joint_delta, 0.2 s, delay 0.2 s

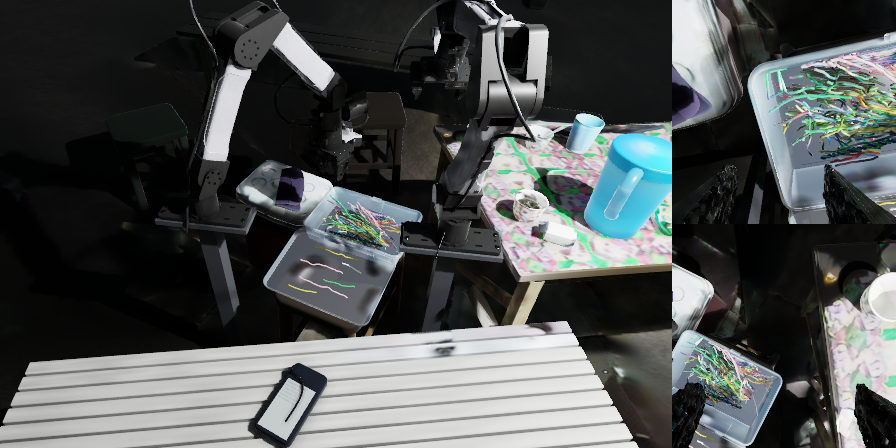R joints 11 70 66 -59 1 2, 282 -217 757, 45 7 -89, 14 -99 -1, 92. L joints -44 116 68 -40 0 -14, 253 26 531, 2 -2 -100, -51 -86 0, 53. Camera -716 -136 1229, 74 11 -67, 15 -99 0

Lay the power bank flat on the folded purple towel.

L309404396480496657527
